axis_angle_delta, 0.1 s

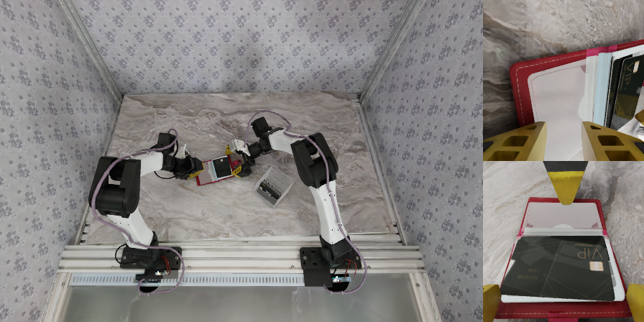R 357 40 32, -24 85 -46, 96 28 0, 90. L 324 164 24, 20 -62 -76, 19 -73 65, 23. Camera -167 -1 955, 50 0 -87, 0 -100 0

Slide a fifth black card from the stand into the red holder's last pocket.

right position: -0.5 -0.1 -0.1; rotation: 0.28 0.11 -0.95 3.7; gripper: 8.9
left position: -0.6 0.4 -0.9; rotation: 0.67 0.70 0.26 3.0
